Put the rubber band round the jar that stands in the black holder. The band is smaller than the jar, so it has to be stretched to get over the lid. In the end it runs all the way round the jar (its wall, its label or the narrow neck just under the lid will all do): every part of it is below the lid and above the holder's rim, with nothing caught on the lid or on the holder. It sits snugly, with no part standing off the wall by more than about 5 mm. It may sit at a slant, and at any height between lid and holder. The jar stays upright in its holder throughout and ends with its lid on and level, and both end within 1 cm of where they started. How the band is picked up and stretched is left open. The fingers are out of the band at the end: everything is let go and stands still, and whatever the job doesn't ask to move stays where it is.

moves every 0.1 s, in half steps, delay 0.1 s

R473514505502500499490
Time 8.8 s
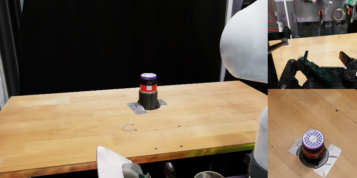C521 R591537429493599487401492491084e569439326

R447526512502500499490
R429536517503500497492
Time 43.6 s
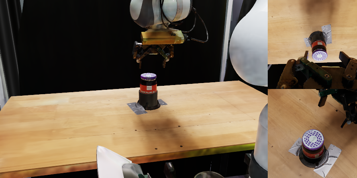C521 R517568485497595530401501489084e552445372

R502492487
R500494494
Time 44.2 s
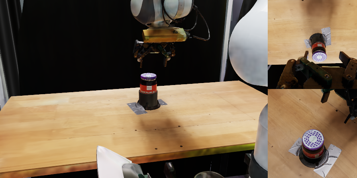C521 R518567482497596529401501488084e553444370

R500504506
R500504506
R500504506
R500504506
R500504506
R500504506
R500502506
R500500506
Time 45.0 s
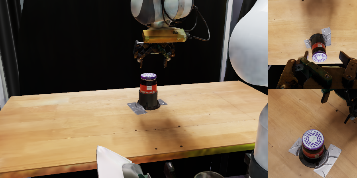C521 R518567482497596529401501488084e553444370

R498498507
R498498507
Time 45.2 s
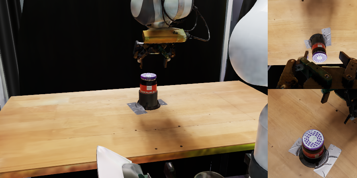C521 R518567482497596529401501488084e553444370

R500498506
hold
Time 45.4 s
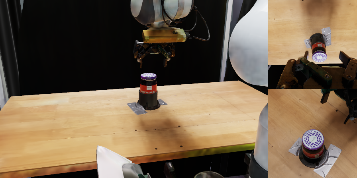C521 R518567482497596529401501488084e553445370

hold
hold
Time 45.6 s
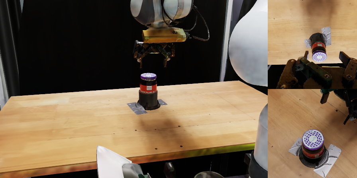C521 R518567483497596529401501488084e553445370

hold
hold
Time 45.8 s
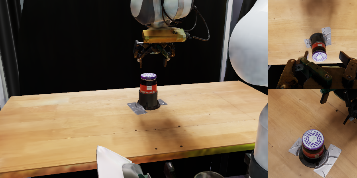C521 R518567483497596529401501488084e553445370

done
